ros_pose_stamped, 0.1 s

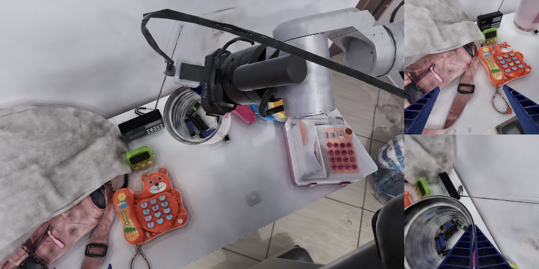R 487 81 211, 55 40 -73, 81 -47 35, 5. L 245 423 142, 76 -29 -58, -35 -94 1, 103. Camera 186 199 746, 33 -15 -93, -42 -91 0
right_pose: {position: {x: 0.4871, y: 0.0814, z: 0.2107}, orientation: {x: -0.776, y: -0.515, z: -0.365, w: 0.016}}
right_gripper: {position: 0.0052}
left_pose: {position: {x: 0.2450, y: 0.4229, z: 0.1423}, orientation: {x: 0.873, y: -0.158, z: 0.452, w: 0.087}}
left_gripper: {position: 0.1034}

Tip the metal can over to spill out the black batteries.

right_pose: {position: {x: 0.4853, y: 0.0843, z: 0.2241}, orientation: {x: -0.730, y: -0.575, z: -0.369, w: -0.023}}
right_gripper: {position: 0.0000}
